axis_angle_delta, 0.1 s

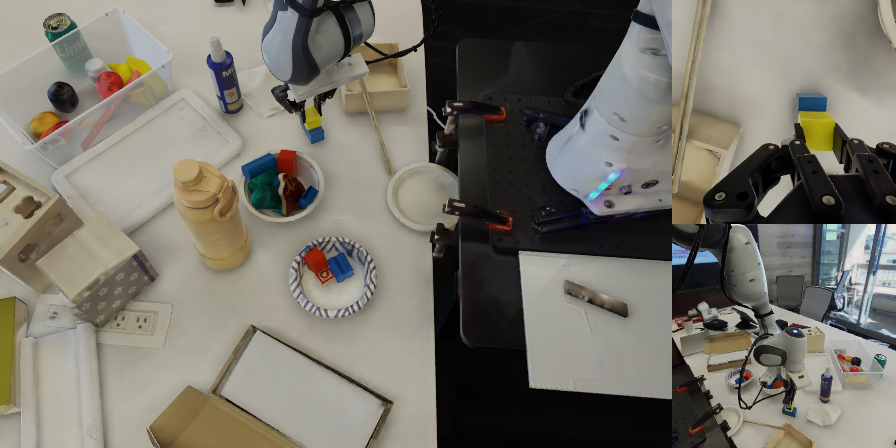R 467 -175 57, -4 6 -100, 86 51 0, 29. Camera 364 511 921, 3 -46 -89, -100 -8 0

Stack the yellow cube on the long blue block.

gripper: 0.5
